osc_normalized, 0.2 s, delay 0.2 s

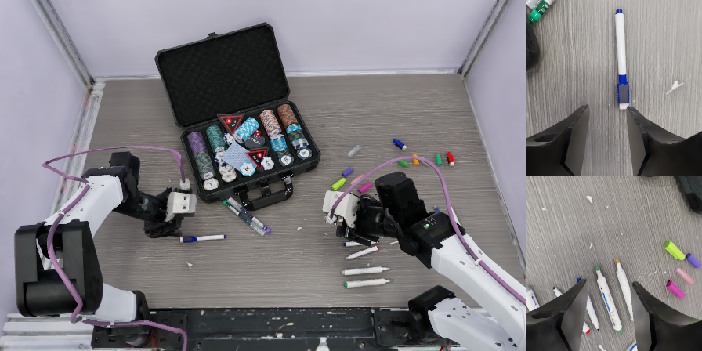R 211 -154 107, 40 61 -68, 92 -25 31, 41. L 229 230 62, 4 -66 -75, -100 -1 -4, 34. Camera -159 8 951, 50 2 -86, -1 -100 -3

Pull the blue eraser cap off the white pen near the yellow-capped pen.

[0.004, 0.002, 0.008, 0.008, 0.002, -0.004, 0.03, 0.000, 0.000, 0.000, 0.000, 0.000, 0.000, 0.20]
